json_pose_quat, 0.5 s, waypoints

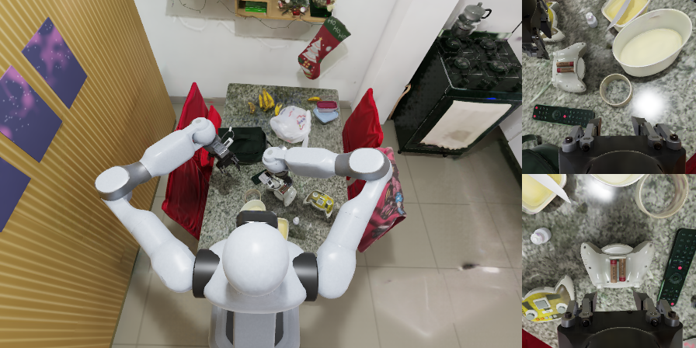R 478 -127 149, 21 -21 -96, 73 69 1, 53. L 483 106 210, -8 -36 -93, -68 70 -21, 44. Camera -154 -4 1306, 50 -1 -86, 2 -100 2
{"right": {"position": [0.478, -0.127, 0.149], "rotation": [0.139, 0.391, 0.908, -0.056], "gripper": 0.053}, "left": {"position": [0.483, 0.106, 0.210], "rotation": [0.105, 0.356, -0.915, 0.157], "gripper": 0.044}}

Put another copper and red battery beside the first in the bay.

{"done": true}
